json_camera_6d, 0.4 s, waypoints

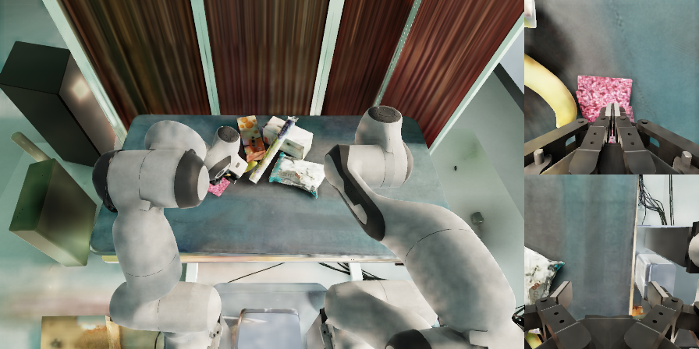R 268 55 949, 1 57 82, 1 82 -57, 85. L -175 22 1263, -21 45 87, -46 74 -50, 1. Camera 1128, -1 -57 -82
{"right": {"position": [0.268, 0.055, 0.949], "rotation": [1.000, -0.011, -0.005, 0.006, 0.821, -0.571], "gripper": 0.085}, "left": {"position": [-0.175, 0.022, 1.263], "rotation": [0.864, 0.500, -0.050, -0.456, 0.738, -0.498], "gripper": 0.001}}

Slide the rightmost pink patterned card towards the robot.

{"right": {"position": [0.268, 0.055, 0.949], "rotation": [1.000, -0.011, -0.005, 0.006, 0.821, -0.571], "gripper": 0.085}, "left": {"position": [-0.172, 0.030, 1.288], "rotation": [0.843, 0.535, -0.045, -0.484, 0.721, -0.495], "gripper": 0.000}}
